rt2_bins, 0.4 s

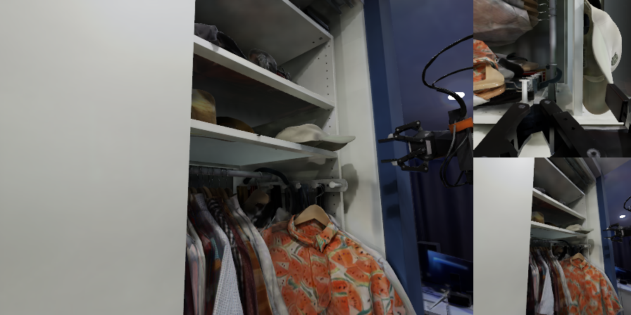R 422 -100 948, 87 50 -4, 4 0 100, 56. Camera -11 579 821, 89 -43 16, -44 -90 0

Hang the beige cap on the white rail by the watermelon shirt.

0 134 121 149 140 119 122 103
